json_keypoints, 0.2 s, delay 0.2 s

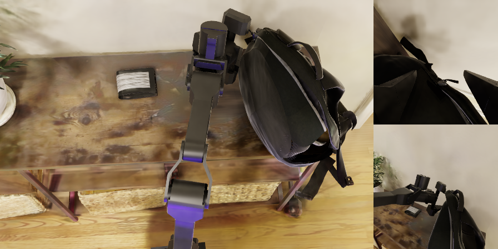R 520 -207 560, 70 -59 -40, 37 -18 91, 79. Camera -124 -3 1530, 40 -4 -92, -10 -100 0
{"arm": {"points": [435.4, -136.6, 607.7, 501.4, -198.2, 514.5, 538.3, -215.6, 604.7]}}

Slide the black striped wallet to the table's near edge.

{"arm": {"points": [428.6, -130.6, 614.4, 495.8, -192.1, 522.1, 531.5, -209.5, 612.2]}}
